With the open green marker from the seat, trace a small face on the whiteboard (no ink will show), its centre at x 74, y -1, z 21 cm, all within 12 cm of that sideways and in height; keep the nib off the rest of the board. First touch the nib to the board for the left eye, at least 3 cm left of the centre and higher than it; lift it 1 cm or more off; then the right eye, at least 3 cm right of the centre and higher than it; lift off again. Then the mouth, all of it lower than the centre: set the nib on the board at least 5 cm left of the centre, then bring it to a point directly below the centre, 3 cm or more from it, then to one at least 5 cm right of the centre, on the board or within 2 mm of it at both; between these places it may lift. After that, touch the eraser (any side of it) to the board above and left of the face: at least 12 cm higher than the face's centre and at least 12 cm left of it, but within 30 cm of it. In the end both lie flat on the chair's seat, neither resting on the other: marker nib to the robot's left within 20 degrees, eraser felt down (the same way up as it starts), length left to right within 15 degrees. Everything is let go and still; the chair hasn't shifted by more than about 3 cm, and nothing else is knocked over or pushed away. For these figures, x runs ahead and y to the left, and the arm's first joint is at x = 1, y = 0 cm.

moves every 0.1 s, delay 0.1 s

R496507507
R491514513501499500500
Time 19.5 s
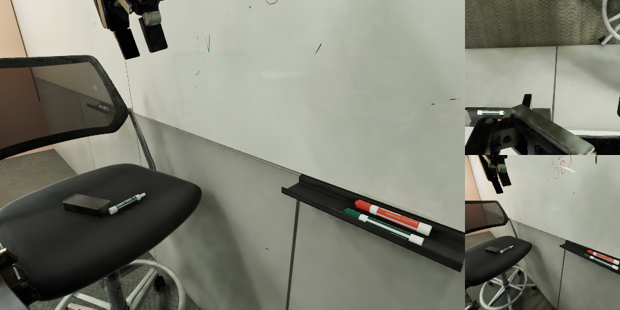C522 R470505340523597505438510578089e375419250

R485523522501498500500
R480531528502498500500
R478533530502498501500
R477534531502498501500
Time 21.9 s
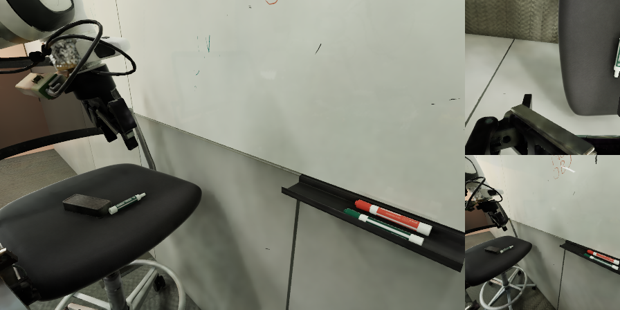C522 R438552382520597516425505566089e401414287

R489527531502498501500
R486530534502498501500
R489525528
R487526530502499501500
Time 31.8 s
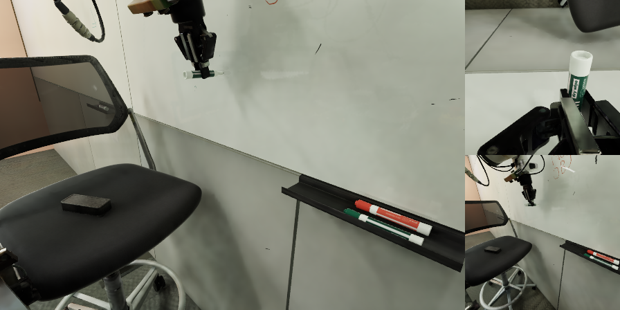C522 R480516414518597519433498575018e418420299

R501500495497497501490
R501500495497497501490
R501500496498497501490
R501500498
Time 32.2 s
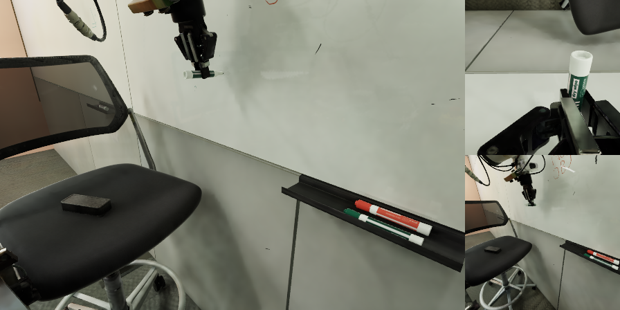C522 R480516414518597517432500574018e418420299

hold
hold
R497500501
R497500501
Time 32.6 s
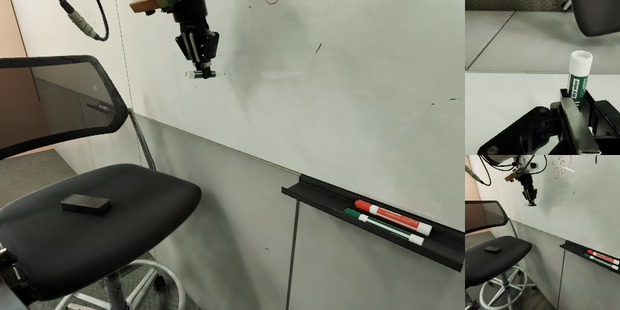C522 R481516413517597516431500572018e419420299

R498500500
hold
hold
hold
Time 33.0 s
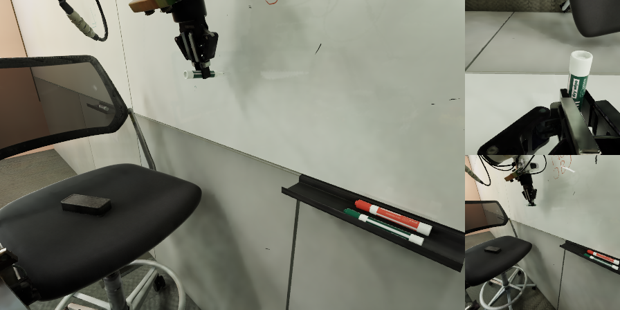C522 R481516413517597517431500572018e419420299

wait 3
R504499504
R509499508
R509499508
R511500510
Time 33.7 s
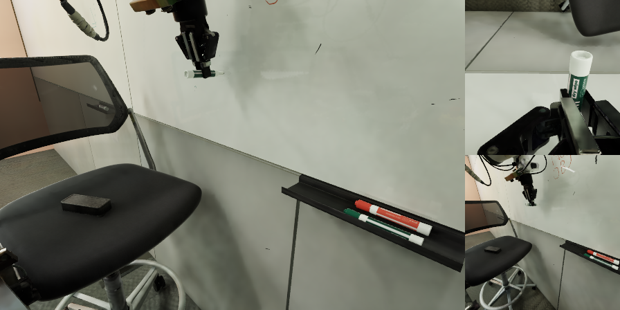C522 R481516414517597517431499573018e419421299

R512500511
R513500511
R511500509
R511500508
